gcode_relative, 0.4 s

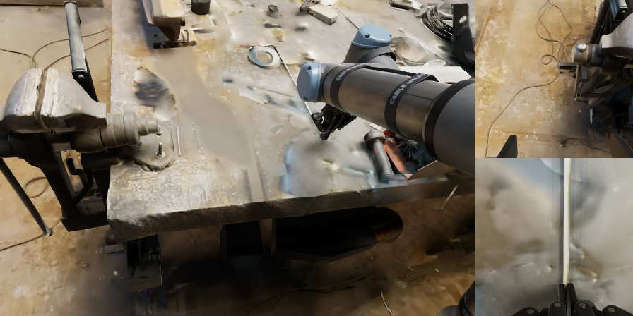R 549 -524 22, -6 1 -100, -5 -100 0, 5. L 374 379 375, 48 1 -88, 2 -100 0, 88. Camera 75 -2 712, 52 -29 -80, -30 -94 15

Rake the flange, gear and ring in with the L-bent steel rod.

T1 G91 G1 X-23.6 Y-1.8 Z-0.5 A0.0 B0.1 C0.1 S0.1
